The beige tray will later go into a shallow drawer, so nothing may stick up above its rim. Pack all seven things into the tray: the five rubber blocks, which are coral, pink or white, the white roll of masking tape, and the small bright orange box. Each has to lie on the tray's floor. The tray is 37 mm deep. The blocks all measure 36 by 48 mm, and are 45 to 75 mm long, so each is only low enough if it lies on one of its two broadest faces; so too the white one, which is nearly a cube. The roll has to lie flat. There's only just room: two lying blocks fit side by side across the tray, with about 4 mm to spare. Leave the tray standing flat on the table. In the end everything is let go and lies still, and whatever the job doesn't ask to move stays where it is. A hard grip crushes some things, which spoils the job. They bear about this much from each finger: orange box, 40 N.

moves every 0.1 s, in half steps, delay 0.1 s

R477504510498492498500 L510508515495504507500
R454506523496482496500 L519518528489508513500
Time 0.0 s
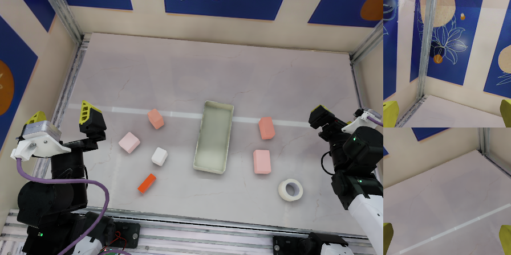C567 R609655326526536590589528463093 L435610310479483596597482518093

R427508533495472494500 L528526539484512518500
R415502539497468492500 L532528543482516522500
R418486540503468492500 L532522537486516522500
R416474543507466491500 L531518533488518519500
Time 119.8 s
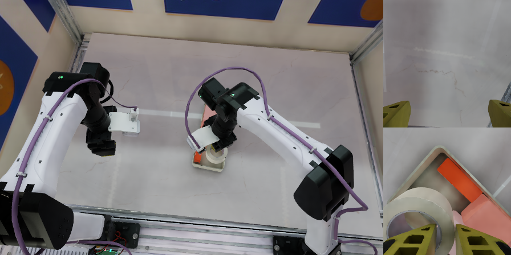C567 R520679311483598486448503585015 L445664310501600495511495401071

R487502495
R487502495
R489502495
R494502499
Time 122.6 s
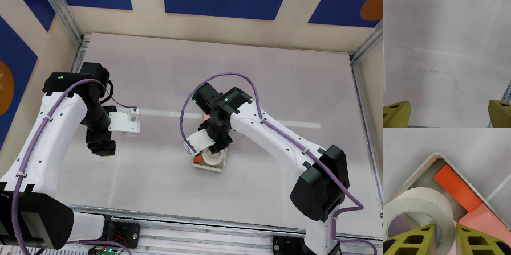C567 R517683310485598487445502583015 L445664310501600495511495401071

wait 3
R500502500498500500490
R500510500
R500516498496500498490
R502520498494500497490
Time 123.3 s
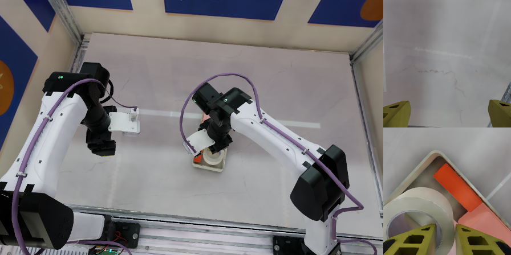C567 R518683310485598488445502583015 L445664310501600495511495401071

R502520498494500497490
R502518498494500497490
R502518500500502502490
R502520500505502506490
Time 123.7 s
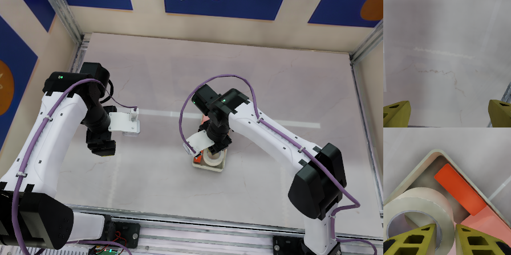C567 R518685310487598486445504583015 L445664310501600495511495401071

R500524500505502506490
R495506509507502507490
R489490513507502507490
R491490511507502507490
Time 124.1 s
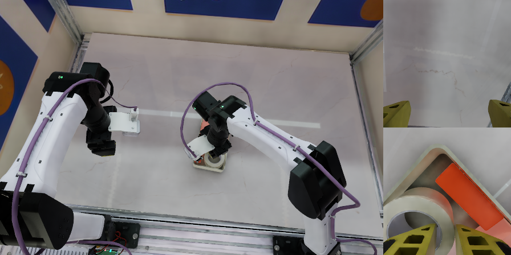C567 R519692309487598486445505583015 L445664310501600495511495401071

R495496507505502506490
R496496504
R498494504
R498498504
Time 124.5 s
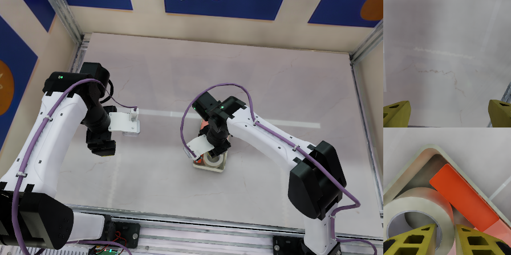C567 R518693310487598487445504583015 L445664310501600495511495401071

R496496504
R496496504
R498496504
R496496504
R496496504
R498496504
R498496504
R498496504
R498496504500502504514
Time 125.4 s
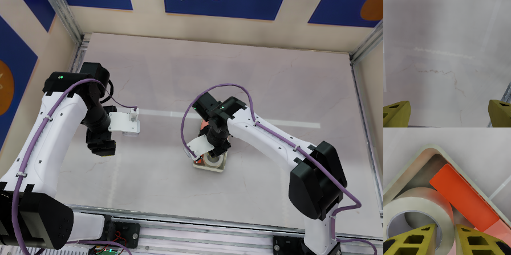C567 R518693309486598487445503583015 L445664310501600495511495401071

R498496504500502504511
R498496502500502502509
R498492502
R498490500
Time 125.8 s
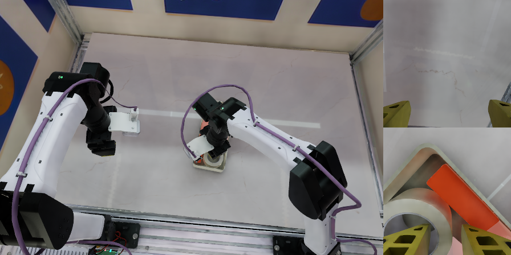C567 R518693310486598488445502583026 L445664310501600495511495401071

R500492502
R496460502500500504500
R494428505
R498402500501504506500
R507390491497510508500
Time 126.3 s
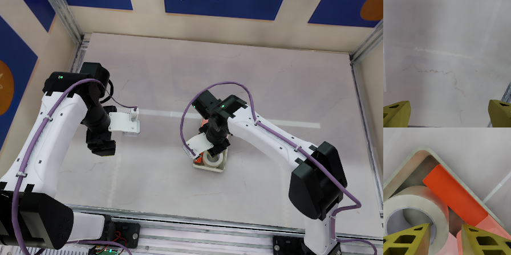C567 R517691311485598489445501584026 L445664310501600495511495401071

R527416485492520517500
R539438492489530527500
R560460500489536533500
R567476509492538537500
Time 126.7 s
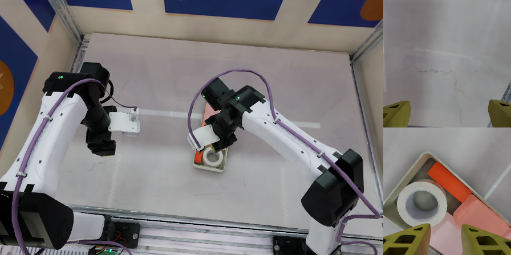C567 R521678312475596491454497589026 L445664310501600495511495401071

R564480518496536539500
R561478522498534540500
R540478520501524534500
R544480516501522534500
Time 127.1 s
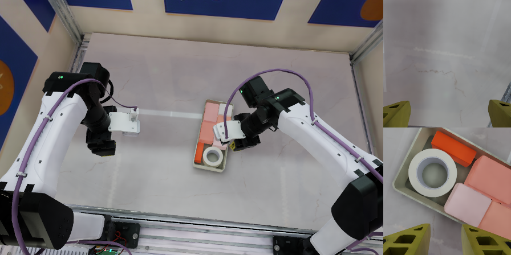C567 R535677313460591493475497597026 L445664310501600495511495401071

R550484513499522534500
R547486507499520530500
R552486515501522530500
R546484515503520532500
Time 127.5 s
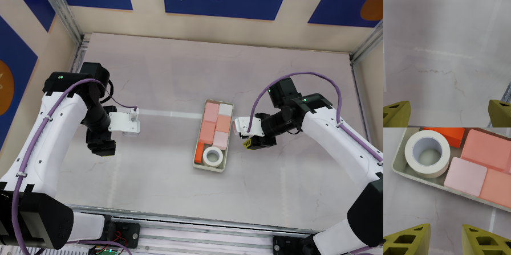C567 R546677315449586497490498600026 L445664310501600495511495401071

R539486512503518530500
R536486515505518530500
R523486512507514527500
R517486510507512525500
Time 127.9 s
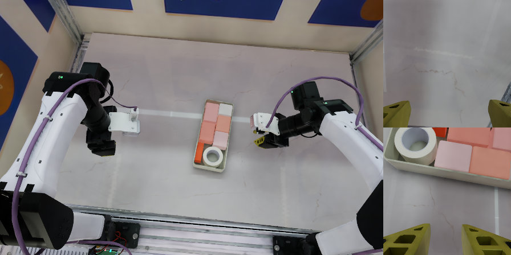C567 R554677316440580502503499600026 L445664310501600495511495401071

R511484511508510523500
R509484511508508519500
R503484508506506516500
R500486504504510518500
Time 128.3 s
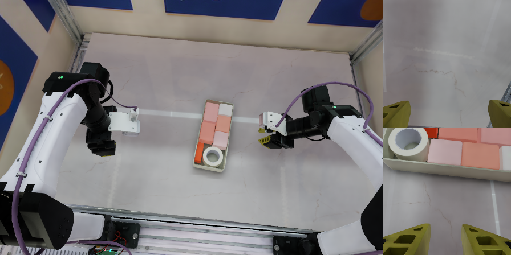C567 R558678317434575508510499599026 L445664310501600495511495401071

R502490500500514522500
R506494497498518524500
R506492501498518524500
R501486506504512520500
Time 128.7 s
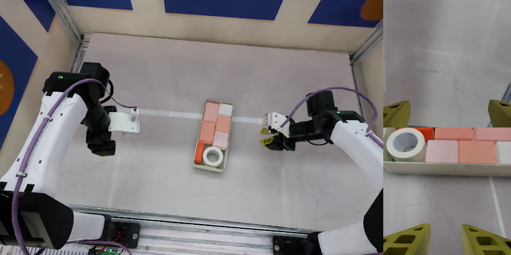C567 R560679317430570511518502598026 L445664310501600495511495401071

R495482507505506514500
R493480507507502511500
R494482505507500509500
R494484503505500508500
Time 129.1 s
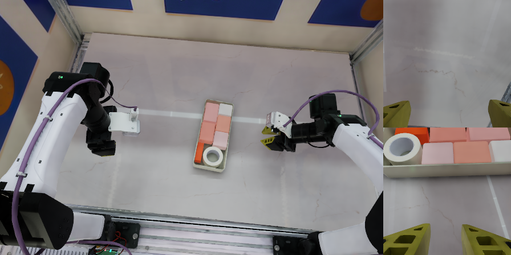C567 R561679317428568514522503597026 L445664310501600495511495401071

R494486501505500508500
R496488500505500506500
R498492500
R500496502
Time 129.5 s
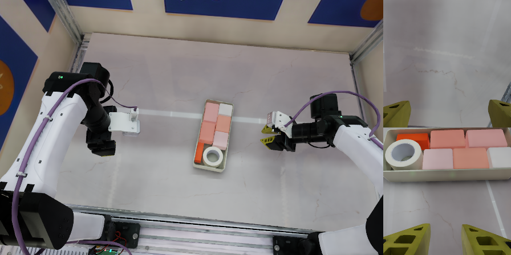C567 R560677317426565515522502597026 L445664310501600495511495401071

hold
hold
hold
hold
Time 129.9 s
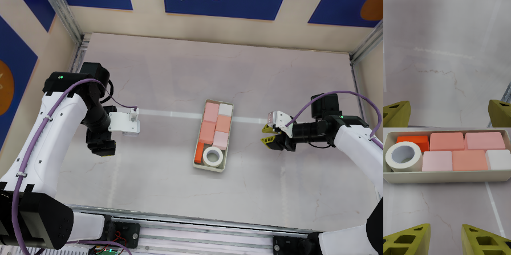C567 R560677318425565516522502597026 L445664310501600495511495401071

hold
hold
hold
hold
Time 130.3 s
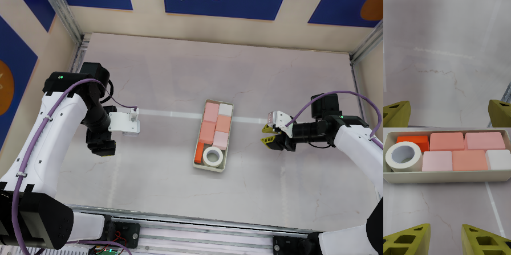C567 R560677318425565516522502597026 L445664310501600495511495401071

hold
hold
hold
hold
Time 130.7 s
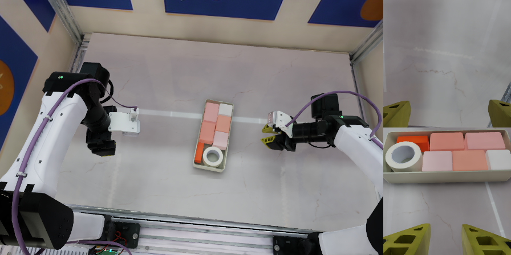C567 R560677318425565516522502597026 L445664310501600495511495401071

hold
hold
hold
hold
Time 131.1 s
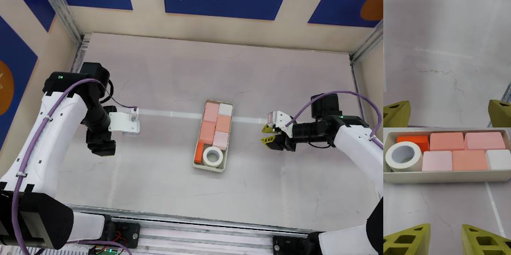C567 R560677318425565516522502597026 L445664310501600495511495401071

done
